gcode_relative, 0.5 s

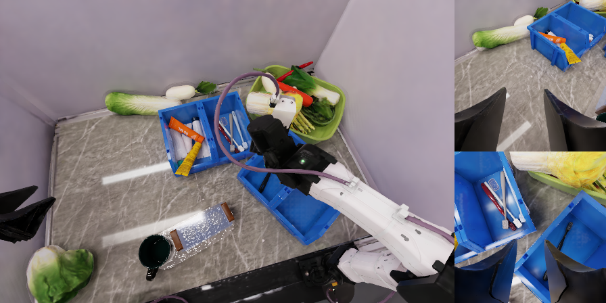R 394 -181 206, 78 -22 -58, -33 -94 -9, 39. L 334 366 308, 76 -63 -17, -64 -77 0, 50. Camera 140 -4 758, 39 -10 -91, -25 -97 0

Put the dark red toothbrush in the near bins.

T1 G91 G1 X37.5 Y31.0 Z-32.3 A-1.3 B1.7 C13.3 S39.6
T2 G91 G1 X0.0 Y0.0 Z0.0 A0.0 B0.0 C0.0 S49.9
